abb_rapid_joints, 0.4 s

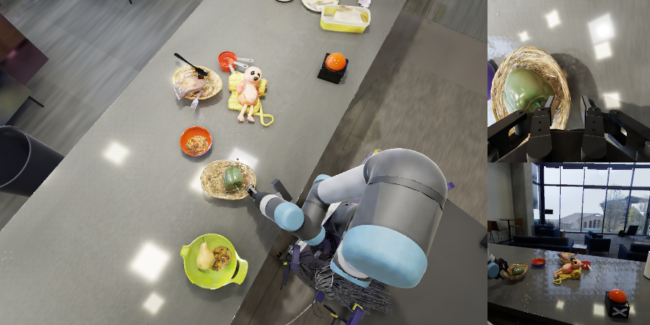R joints -179 -73 155 -204 -100 105, 388 97 68, 52 -16 -84, -80 25 -54, 32. Camera 321 271 1048, 15 -26 -95, -87 -50 0
MoveAbsJ [-179.4,-73.3,155.3,-203.6,-99.8,105.3], vmax, fine, tool0;
g_MoveTo 32.2;

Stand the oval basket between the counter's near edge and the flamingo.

MoveAbsJ [-179.8,-71.2,154.7,-205.0,-99.6,105.0], vmax, fine, tool0;
g_MoveTo 0.2;
